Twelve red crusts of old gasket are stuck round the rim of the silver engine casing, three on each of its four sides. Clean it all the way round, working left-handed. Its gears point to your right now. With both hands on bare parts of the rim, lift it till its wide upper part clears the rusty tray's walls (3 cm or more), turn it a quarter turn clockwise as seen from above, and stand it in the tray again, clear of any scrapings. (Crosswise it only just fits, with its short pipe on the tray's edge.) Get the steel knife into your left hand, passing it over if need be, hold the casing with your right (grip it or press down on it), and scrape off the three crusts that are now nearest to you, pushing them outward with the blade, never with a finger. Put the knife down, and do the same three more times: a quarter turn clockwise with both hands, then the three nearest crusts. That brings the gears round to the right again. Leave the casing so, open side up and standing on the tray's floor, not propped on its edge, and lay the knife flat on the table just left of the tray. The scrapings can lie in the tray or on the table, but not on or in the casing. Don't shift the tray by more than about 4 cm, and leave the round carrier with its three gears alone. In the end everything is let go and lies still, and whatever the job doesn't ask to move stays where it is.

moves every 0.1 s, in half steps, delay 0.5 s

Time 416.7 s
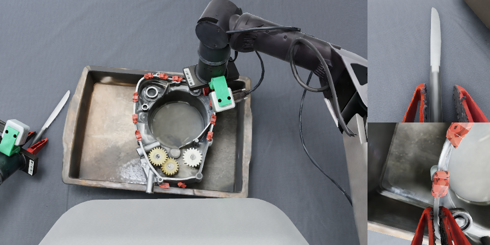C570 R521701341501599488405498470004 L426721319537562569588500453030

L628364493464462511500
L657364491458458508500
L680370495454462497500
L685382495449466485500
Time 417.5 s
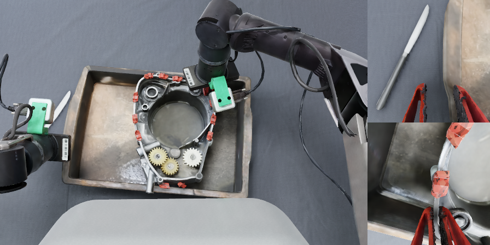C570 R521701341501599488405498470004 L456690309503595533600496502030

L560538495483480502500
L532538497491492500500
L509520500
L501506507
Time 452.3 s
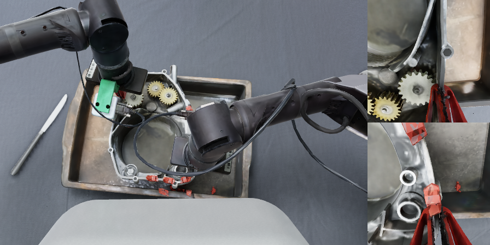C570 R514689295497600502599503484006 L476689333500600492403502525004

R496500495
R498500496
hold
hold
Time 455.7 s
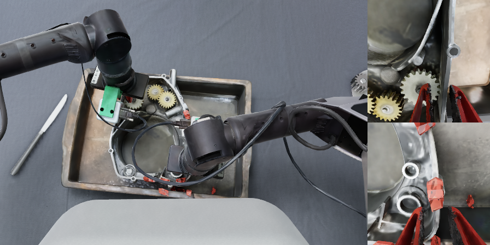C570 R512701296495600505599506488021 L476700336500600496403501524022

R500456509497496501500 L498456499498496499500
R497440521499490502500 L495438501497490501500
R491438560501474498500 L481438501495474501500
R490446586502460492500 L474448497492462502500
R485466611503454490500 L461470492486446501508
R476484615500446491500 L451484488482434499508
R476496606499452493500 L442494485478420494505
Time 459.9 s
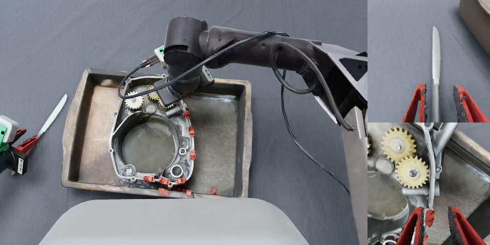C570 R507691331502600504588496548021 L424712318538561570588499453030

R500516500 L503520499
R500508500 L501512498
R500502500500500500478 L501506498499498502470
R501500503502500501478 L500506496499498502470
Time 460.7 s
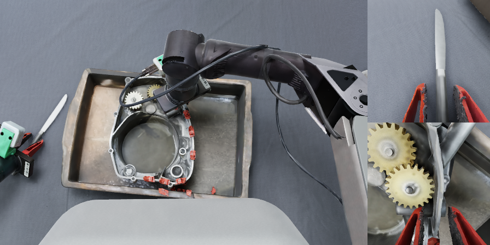C570 R507700331502600504587496549010 L423721319537561570588500453017

L503504495
L503504495
L503504495
L502504497
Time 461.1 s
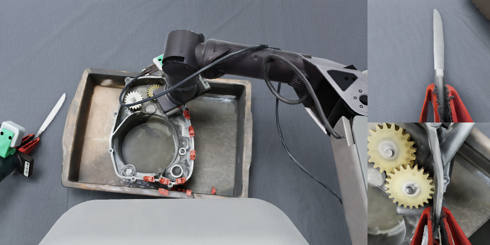C570 R507700331502600504587497549005 L423721319537561570588501453011

L502504497
L502504497
L500504496
L502504497
L502504497
L502504497
L502504497
L502504497
L502504497
L502504497
L500504496
L502490497
L500476496
L496446500
L490416510
L496384519509508505490
L510368519511518504490
L547370506511538501490
L575376497513556501490
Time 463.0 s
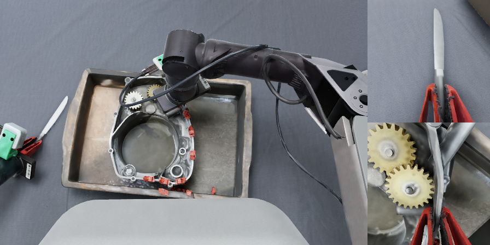C570 R507700331502600504587497549005 L426720315539564567588496453011

L605396489513570498490
L649402481515586490490
L689422472512596484488
L666454475509592492500
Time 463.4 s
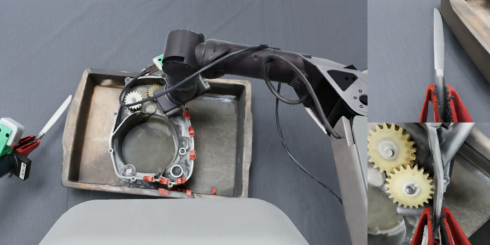C570 R507700331502600504587497549005 L431703313547565560580498440011

L633478484509580496500
L614490489508570498500
L500500500500500500500
L500500500500500500500
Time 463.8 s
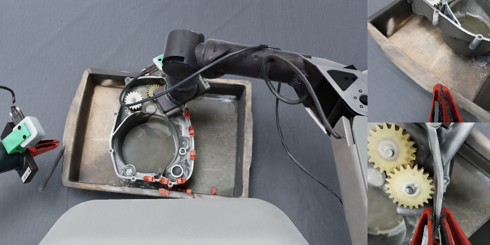C570 R507700332502600504587497549005 L454691305573562529537499407000

L482502499505508503500
L507492511506508501500
L499488518508502502500
L491488520508500502500
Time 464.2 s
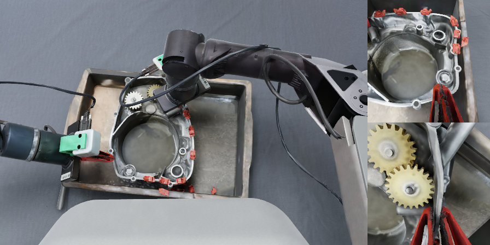C570 R507700332502600504587497549005 L473691299581559499501498400000

L491486520508498502500
L489486519508498502500
L491490516506500501500
L492494509
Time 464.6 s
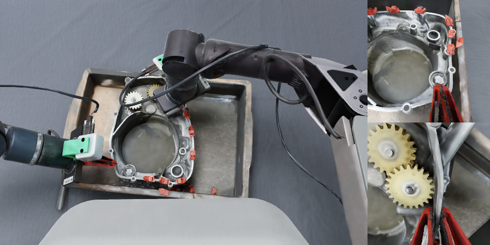C570 R507700332502600504587497549005 L474692297581559495496497400000

L497496505
L498498503
hold
hold
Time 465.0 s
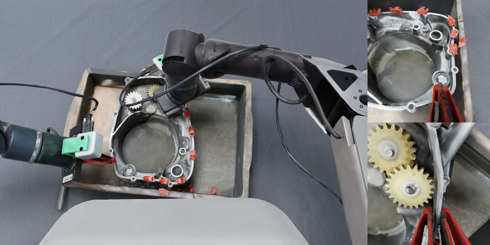C570 R507700332502600504587497549005 L474691298581559496496499400000

hold
L488500493500484500526
L476500486501468498526
L452502463501442494519
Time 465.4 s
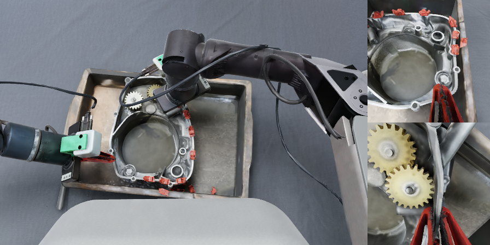C570 R507700332502600504587497549005 L473690299580560499499500400004

L433506448501420494500
L415508431504404493500
L438498444505424491500
L423490433508398486500
L406508426512376486500
L395522417517358482500
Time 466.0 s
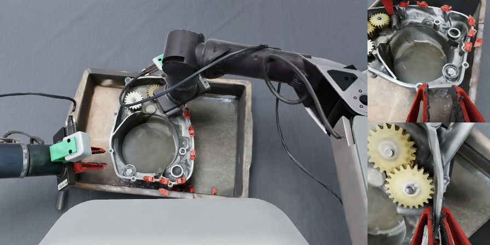C570 R507700332502600504587497549005 L466691297577559524530500405026

L405540420519364479500
L419558419518378476500
L462576430509424480500
L506594448494476490500
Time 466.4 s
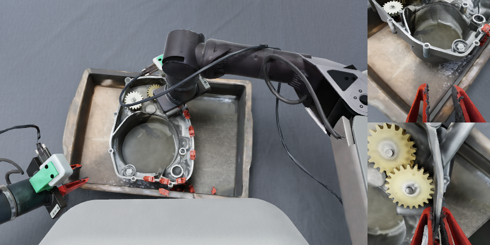C570 R507700332502600504587497549005 L455696291558561554566503425026

L510562487
L506538494
L508518493
L507510495
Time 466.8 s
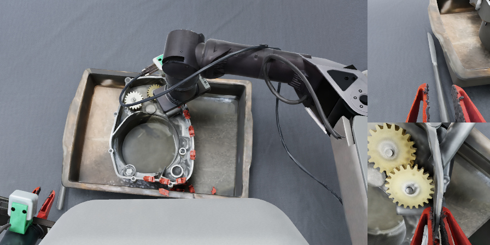C570 R507700332502600504587497549005 L439708280511551586599501487026

L507504495
L507504495
L507504495
L507504495
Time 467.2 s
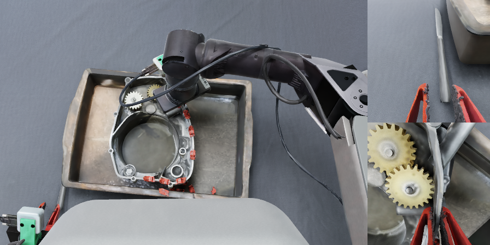C570 R507700332502600504587497549005 L439714279510551586599501488026

L505502496
hold
hold
hold
hold
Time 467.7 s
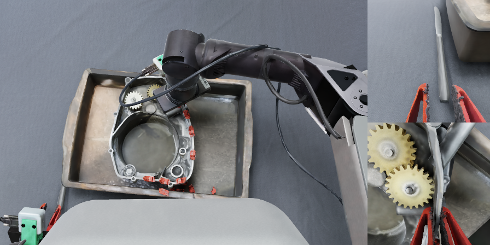C570 R507700332502600504587497549005 L439714279510551585599500488026

L502502508
L504504516500496500500
L508508530502494501500
L511508545503494499500
L508512555
L503512559
L502514557
L504514550
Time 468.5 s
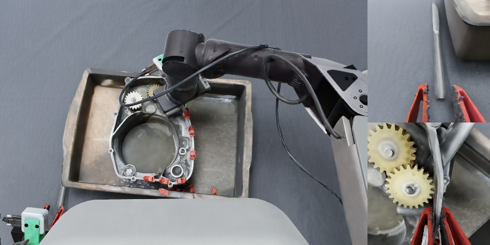C570 R507700332502600504587497549005 L441716280510552585599499489026

L504512537
L502510524
L500508512
L498508503
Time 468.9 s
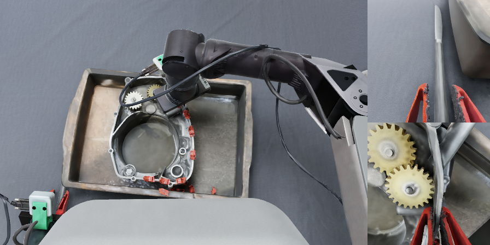C570 R507700332502600504587497549005 L441719290508552585600500491026

L497506501499498502474
L497506501499498502474
L500506500497500501487
L498506499497500501489
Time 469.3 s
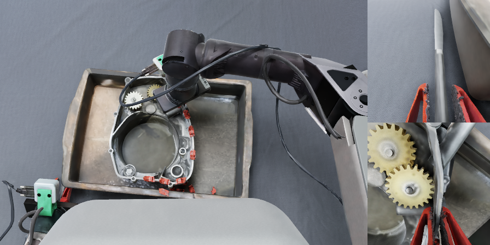C570 R507700332502600504587497549005 L442721295508550586600500491026

L498506499497500501489
L498506499497500501489
L498506499
L499506497
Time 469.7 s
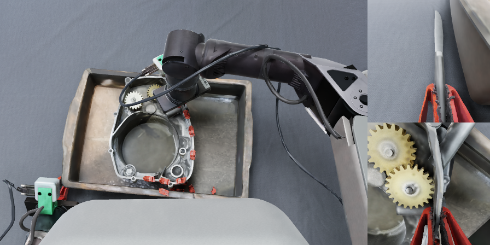C570 R507700332502600504587497549005 L442721295508549587600500491012

L498504496
L499504497
L499504497
L499504497
L499504497
L499504497
L499504497
L499504497
L499504497
L499504497
L499504497
L499504497
L499504497
L489500496
L480496495
L465490494
L449482492
L448460494
L460438498
L483408506507502499490
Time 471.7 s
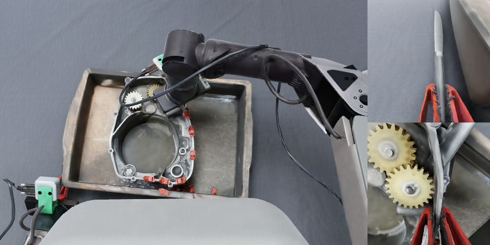C570 R507700332502600504587497549005 L442721295509550586600499490012

L497388514512504500490
L518378522512522500490
L534376524512542500490
L552382530513566501490
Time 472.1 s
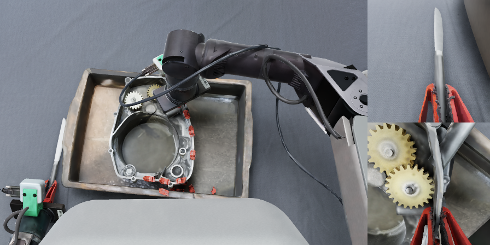C570 R507700332502600504587497549005 L434719292508555583600499491012

L563394531513582501490
L572422534516594500490
L576446541518600501490
L564476537511588504490
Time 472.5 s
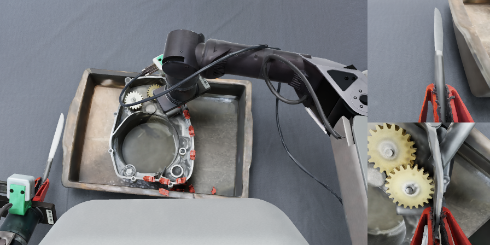C570 R507700332502600504587497549005 L438702292521555581597498476012

L560466536510562494490
L569474532508568493490
L564470529510560490490
L577478526509574492490
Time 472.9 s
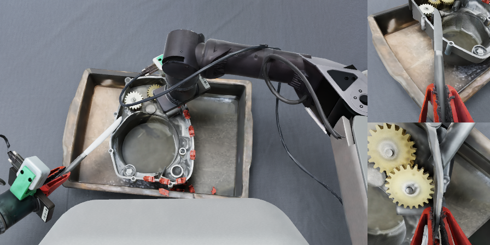C570 R507700332502600504587497549005 L453692294566554552562499421012

L588488523509588492490
L580498521508576491490
L565508519507552492490
L534516505504526500490
